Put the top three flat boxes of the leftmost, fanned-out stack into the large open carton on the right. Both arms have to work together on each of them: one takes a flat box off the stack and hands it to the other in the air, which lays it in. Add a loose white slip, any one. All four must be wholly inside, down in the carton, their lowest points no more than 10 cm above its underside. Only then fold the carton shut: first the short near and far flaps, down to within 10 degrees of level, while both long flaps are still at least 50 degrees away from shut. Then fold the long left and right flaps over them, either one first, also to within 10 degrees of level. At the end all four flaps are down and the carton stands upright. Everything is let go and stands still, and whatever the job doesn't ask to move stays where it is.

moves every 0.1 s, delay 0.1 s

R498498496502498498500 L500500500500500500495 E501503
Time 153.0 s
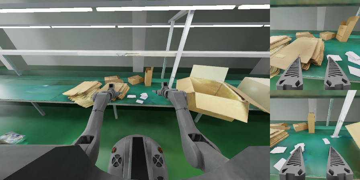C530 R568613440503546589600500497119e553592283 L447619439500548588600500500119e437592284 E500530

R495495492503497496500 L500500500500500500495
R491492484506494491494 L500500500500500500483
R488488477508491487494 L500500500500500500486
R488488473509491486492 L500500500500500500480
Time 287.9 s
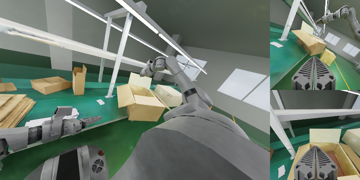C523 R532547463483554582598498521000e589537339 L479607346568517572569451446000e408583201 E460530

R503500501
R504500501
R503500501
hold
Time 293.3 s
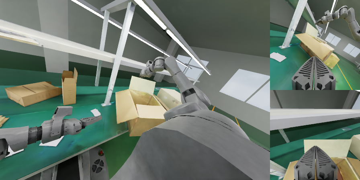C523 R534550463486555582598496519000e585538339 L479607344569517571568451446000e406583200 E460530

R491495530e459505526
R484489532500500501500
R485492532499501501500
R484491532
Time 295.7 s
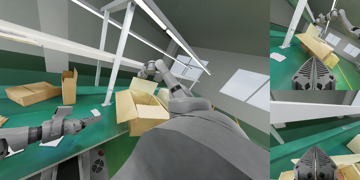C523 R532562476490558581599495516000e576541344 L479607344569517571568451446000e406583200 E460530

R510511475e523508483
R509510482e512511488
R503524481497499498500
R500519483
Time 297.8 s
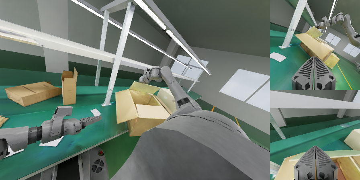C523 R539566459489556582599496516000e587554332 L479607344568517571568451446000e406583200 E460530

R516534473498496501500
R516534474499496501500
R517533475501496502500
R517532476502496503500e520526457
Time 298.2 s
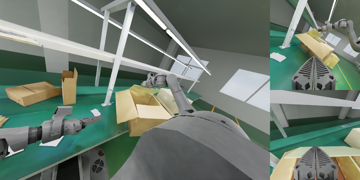C523 R547573450483553583598497521000e593565320 L479607344569517571568451446000e406583200 E460530

R515534478502496503500e521520456
R514533481502497502500
R509532485
R504529490
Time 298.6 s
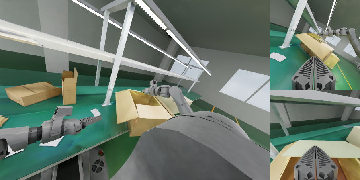C523 R553585443479550584597499525000e598573306 L479607344569517571568451446000e406583200 E460530

R501523495
R499520496
R499513498
R499508499
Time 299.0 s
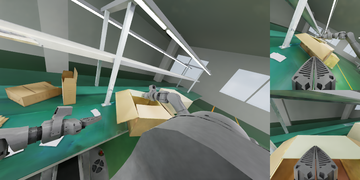C523 R554593441479551584597499525000e599576300 L479607344569517571568451446000e406583200 E460530

R506496495501500501500
R513487490502501501500
R518483485
R519484482501501501500
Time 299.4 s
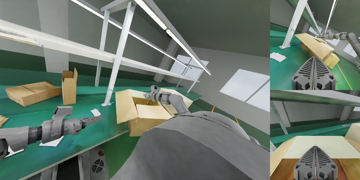C523 R559588438480548585597499523000e600576296 L479607344569517571568451446000e406583200 E460530

R520485481
R520487481501500501500
R522490482502501501500
R524494482
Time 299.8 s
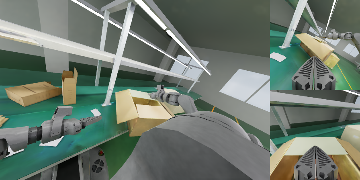C523 R568580431481545587598500522000e603576289 L479607344569517571568451446000e406583200 E460530

R527497482501501500500
R528500482
R529501482501501501500
R530501483502501501500
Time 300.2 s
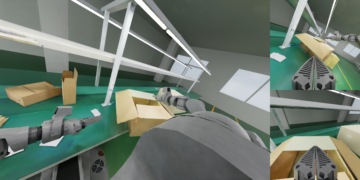C523 R580579424482544588598500521000e606575278 L479607344569517571568451446000e406583200 E460530

R531502482502501501500
R531502482502501500500
R532502483502501500500
R531502483502501501500
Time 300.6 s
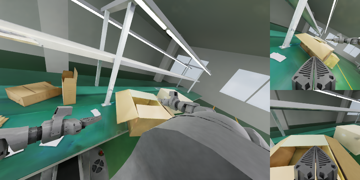C523 R592579417482541589598499520000e607574266 L479607344569517571568451446000e406583200 E460530

R533502483502501501500
R534501483502501500500
R534501483502501500500
R533501483502501501500e494500479
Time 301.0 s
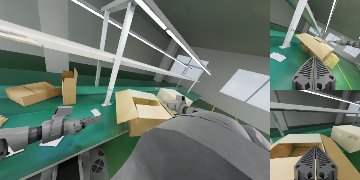C523 R605580410483539591598500519000e607573256 L479607344569517571568451446000e406583200 E460530

R533501483502502501500e494501481
R533500483503502501500
R533500483503501500500
R534501482
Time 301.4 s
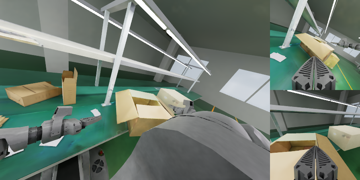C523 R617580403484536592598500518000e605572249 L479607344569517571568451446000e406583200 E460530

R534500483502501500500
R533500483502502500500
R532501482502502500500
R532502482503501500500
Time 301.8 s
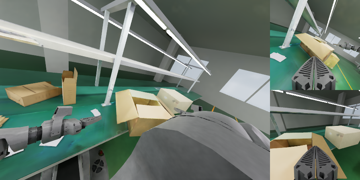C523 R630581396485534593599500516000e604570244 L479607344569517571568451446000e406583200 E460530

R530504482
R528506481502501500500
R526510480502501500500
R524513479502501500500
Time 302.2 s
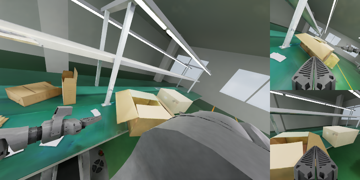C523 R641584388486531594599500515000e602571241 L479607344569517571568451446000e406583200 E460530

R520517479502500501500e490509497
R517520479503500501500e489511498
R515519480503500501500
R512518481
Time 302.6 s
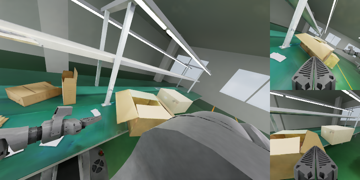C523 R649591379485529595599500515000e599573240 L479607344569517571568451446000e406583200 E460530

R509514487
R507511490502500500500
R505510491
R504509492
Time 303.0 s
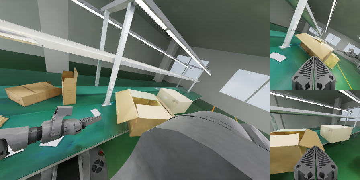C523 R652596374486527595599500515000e598574239 L479607344569517571568451446000e406583200 E460530

R503507494
R502506495
R501505496
R501505497
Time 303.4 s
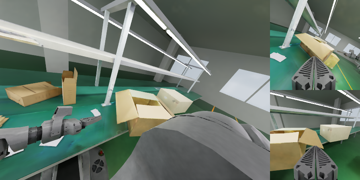C523 R654599371486527595599500515000e597575239 L479607344569517571568451446000e406583200 E460530

R501505497502500500500
R500504497
R500504497
R499503499
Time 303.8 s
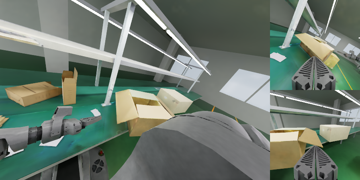C523 R655600370486526596599500514000e596576239 L479607344569517571568451446000e406583200 E460530

R499501500
R498500500
R498500501
R498500501
R498500501
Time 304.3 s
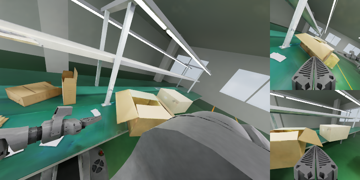C523 R655600370486526596599500514000e596576240 L479607344569517571568451446000e406583200 E460530

hold
hold
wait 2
L504504502502501502500
L507508503504502505500
